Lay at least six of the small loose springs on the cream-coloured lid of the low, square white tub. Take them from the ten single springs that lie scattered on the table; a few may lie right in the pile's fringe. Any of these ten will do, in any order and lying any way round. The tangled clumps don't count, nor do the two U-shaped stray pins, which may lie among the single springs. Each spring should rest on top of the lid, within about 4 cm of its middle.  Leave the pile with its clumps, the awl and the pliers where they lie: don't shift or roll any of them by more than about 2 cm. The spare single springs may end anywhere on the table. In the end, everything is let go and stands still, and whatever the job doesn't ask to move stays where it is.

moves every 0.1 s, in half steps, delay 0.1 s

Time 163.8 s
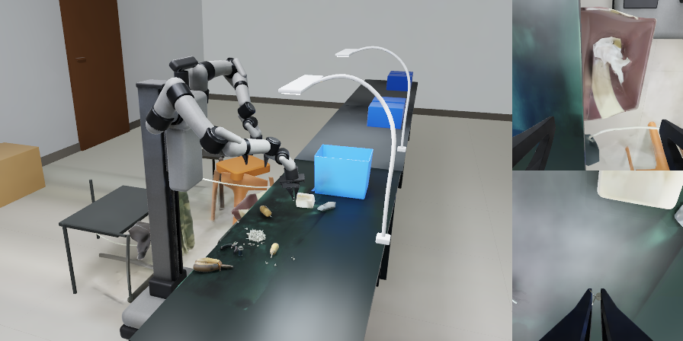C520 R542691686514599502599486496007e464613642 L500675743499600500406499534089e470571803

R528496564497482499494
R528496566497480499494
R528496566497480497494
R526496565497482497494
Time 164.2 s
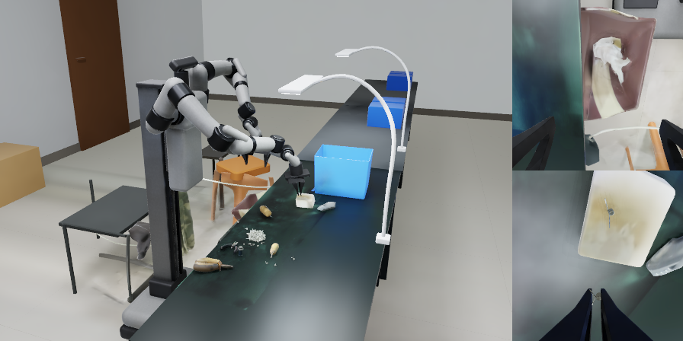C520 R548691698517599502598483509007e469614650 L500675743499600500406499534089e470571803

R512498540498490501494
R512500534498490501494
R515504535497488499494
R513506529498490501494
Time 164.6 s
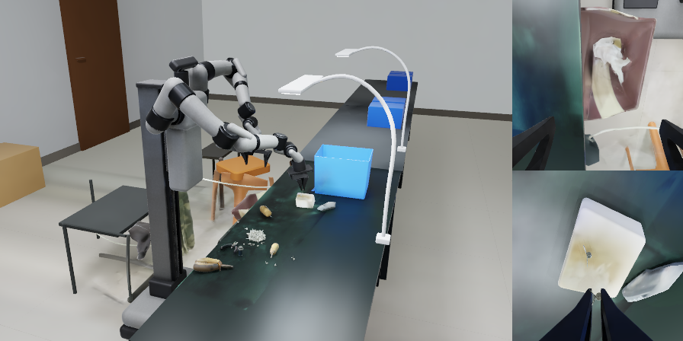C520 R552691706518598503597482517007e472614657 L500675743499600500406499534089e470571803

R509508531500488500494
R509514520497490499494
R506518511497492499494
R503510509499494498494
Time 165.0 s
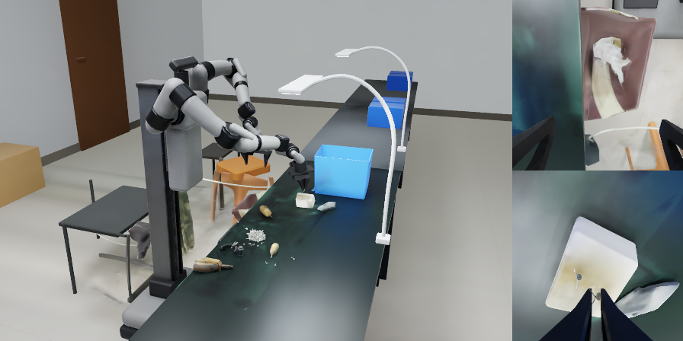C520 R553694711518598504595481524007e473616662 L500675743499600500406499534089e470571803

R504508505
R503510501
R501512497
R502510499
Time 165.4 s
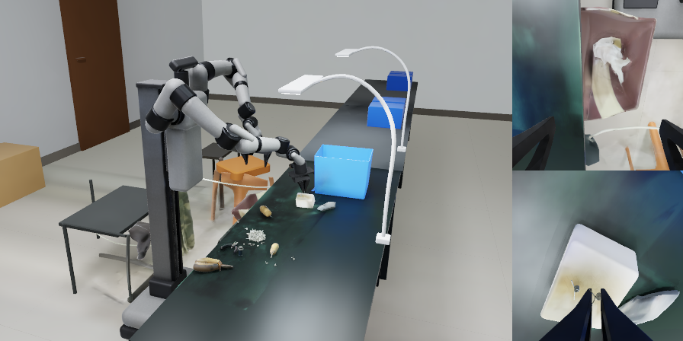C520 R553696712519598504595481525007e474617663 L500675743499600500406499534089e470571803

R502510499
R502508499
R502504499
hold
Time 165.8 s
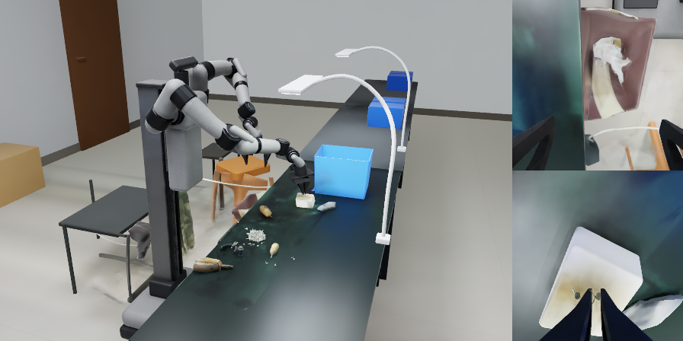C520 R553698712519598504595481525007e473618664 L500675743499600500406499534089e470571803

hold
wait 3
R499498498498500501514
R500500500500500500508
R500500500500500500506
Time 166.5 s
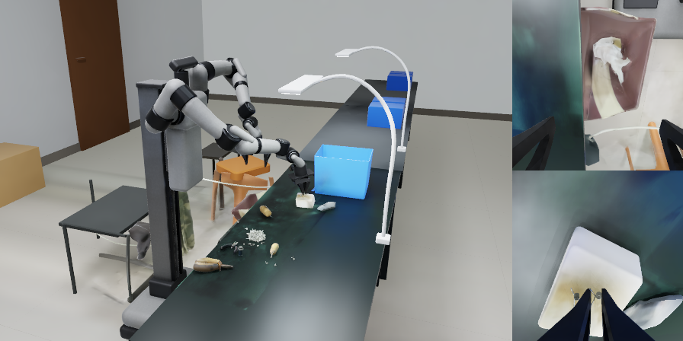C520 R554697712519598504595481525015e474618664 L500675743499600500406499534089e470571803

hold
hold
hold
R499478496
R495454493
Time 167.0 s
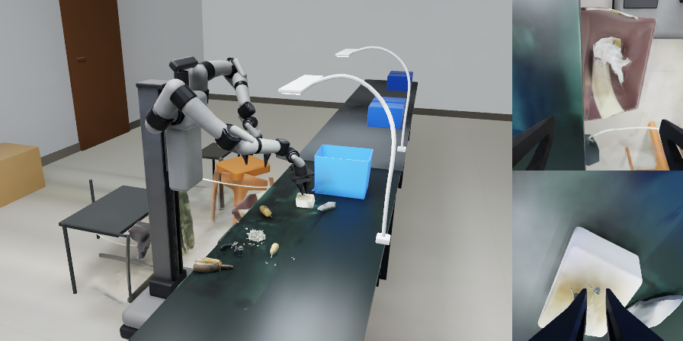C520 R554696713519598504595480526015e473617662 L500675743499600500406499534089e470571803

R485456469499502503500
R471478438498504505500
R462500418496506508509
R460508419498506507509
